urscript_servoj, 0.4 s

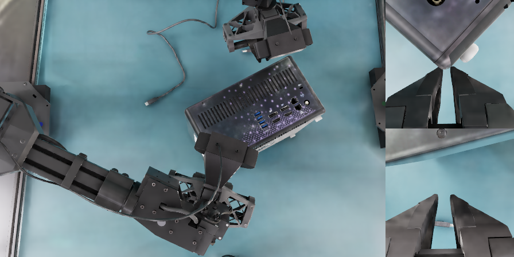R joints -24 15 7 15 82 -133, 102 -113 125, -32 -10 -94, -22 98 -3, 10. L joints -27 30 -18 19 84 -98, -159 11 140, 33 -9 -94, -36 -93 -3, 7. Camera -185 24 793, 20 2 -98, -4 -100 -3
servoj([-0.4231, 0.2693, 0.1288, 0.2687, 1.4350, -2.3134]) # right
rq_move(219) # right
servoj([-0.4744, 0.5174, -0.3196, 0.3265, 1.4613, -1.7034]) # left
rq_move(230) # left

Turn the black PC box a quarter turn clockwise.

servoj([-0.4265, 0.3479, 0.0864, 0.3494, 1.5668, -2.4814]) # right
rq_move(222) # right
servoj([-0.4705, 0.6802, -0.5515, 0.3912, 1.6025, -1.8636]) # left
rq_move(235) # left
